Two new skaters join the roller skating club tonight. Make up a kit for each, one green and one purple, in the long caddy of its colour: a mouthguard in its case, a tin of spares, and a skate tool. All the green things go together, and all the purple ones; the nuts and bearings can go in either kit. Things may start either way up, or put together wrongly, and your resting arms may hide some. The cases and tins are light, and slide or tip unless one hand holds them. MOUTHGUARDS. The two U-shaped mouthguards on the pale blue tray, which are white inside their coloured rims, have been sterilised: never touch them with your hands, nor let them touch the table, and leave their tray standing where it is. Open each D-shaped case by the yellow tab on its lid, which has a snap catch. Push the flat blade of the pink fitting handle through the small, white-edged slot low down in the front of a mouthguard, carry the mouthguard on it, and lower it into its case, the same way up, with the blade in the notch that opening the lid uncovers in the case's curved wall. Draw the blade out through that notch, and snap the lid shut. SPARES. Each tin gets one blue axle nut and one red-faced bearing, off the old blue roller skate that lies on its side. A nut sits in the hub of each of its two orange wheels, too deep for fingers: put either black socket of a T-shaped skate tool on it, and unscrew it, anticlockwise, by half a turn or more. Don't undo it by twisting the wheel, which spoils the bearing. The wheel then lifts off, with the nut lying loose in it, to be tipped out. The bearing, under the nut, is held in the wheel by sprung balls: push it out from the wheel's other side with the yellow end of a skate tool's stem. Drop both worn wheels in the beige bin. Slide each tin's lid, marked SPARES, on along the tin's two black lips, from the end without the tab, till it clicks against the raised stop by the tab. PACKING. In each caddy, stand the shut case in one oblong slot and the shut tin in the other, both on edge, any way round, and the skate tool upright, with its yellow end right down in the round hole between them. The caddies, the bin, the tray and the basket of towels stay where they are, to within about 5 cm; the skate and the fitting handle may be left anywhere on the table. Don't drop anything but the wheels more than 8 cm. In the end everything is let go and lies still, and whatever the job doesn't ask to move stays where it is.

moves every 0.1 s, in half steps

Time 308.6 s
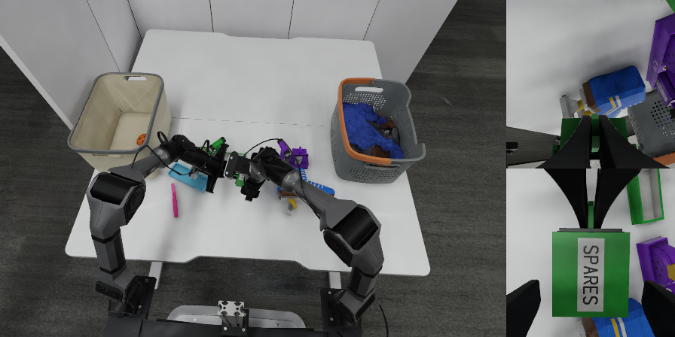C559 R500705362486594531526473593082 L488713369572569498527475593005

hold
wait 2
R504482494
R505462486
R516434473
R522412466500502500500
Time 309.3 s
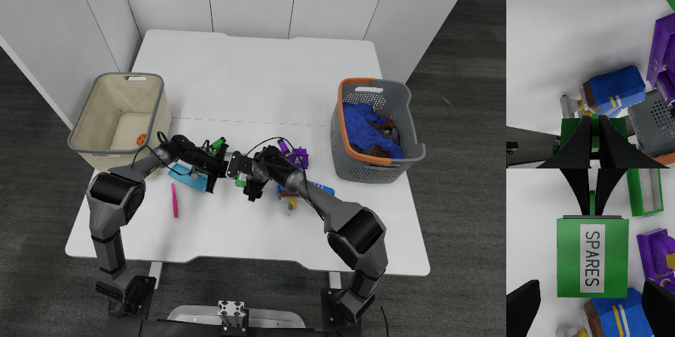C559 R503700360488595530527474593082 L488713368572569498527475593005

R563432457498508498500 L501498514515512509497
R601464450494514496500 L500498526527522518497
R628492444492520495500 L498498550549540534497
R644504447492524495500 L499502564564554545497
R644504445496528496500 L496506575570560555497
